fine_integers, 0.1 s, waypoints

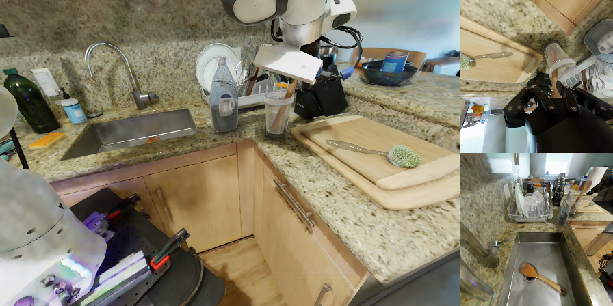R 618 -253 376, 63 14 -76, 4 98 21, 49. Camera 53 -431 516, 65 53 -55, 59 -80 -7
61759,-25277,37620,1425,24475,2456,4878

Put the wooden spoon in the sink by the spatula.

60179,-23329,37600,3327,24066,2389,4834
